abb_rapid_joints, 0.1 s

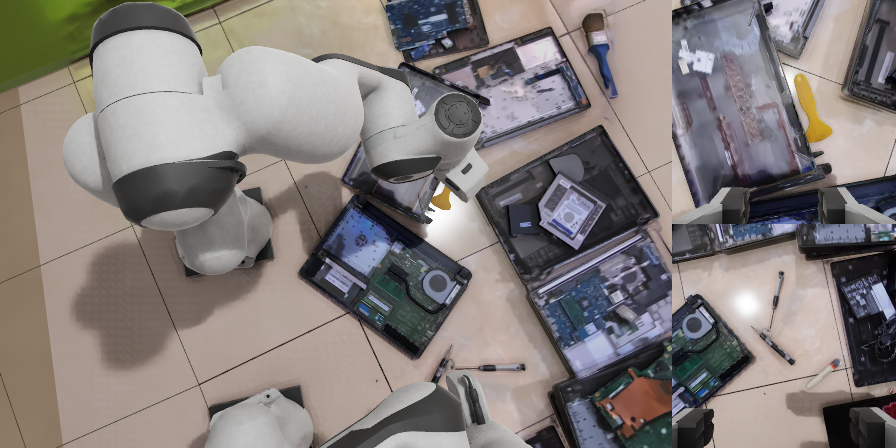R joints 0 -38 1 -158 1 120 45, 334 -223 326, 1 0 -100, 1 -100 0, 78. L joints 5 -6 -4 -155 -1 151 14, 418 236 190, 5 0 -100, 54 -84 3, 39. Camera 178 21 1123, 3 15 -99, 98 -22 0
T_ROB_R: MoveAbsJ [0.4,-38.0,1.0,-157.8,0.8,120.2,44.9], vmax, fine, tool0;
T_ROB_R: g_MoveTo 78.0;
T_ROB_L: MoveAbsJ [4.7,-6.1,-3.9,-154.5,-1.2,151.4,14.1], vmax, fine, tool0;
T_ROB_L: g_MoveTo 39.3;

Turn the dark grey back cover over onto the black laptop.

T_ROB_L: MoveAbsJ [5.1,4.9,-4.0,-149.8,0.2,157.3,4.4], vmax, fine, tool0;
T_ROB_L: g_MoveTo 35.8;
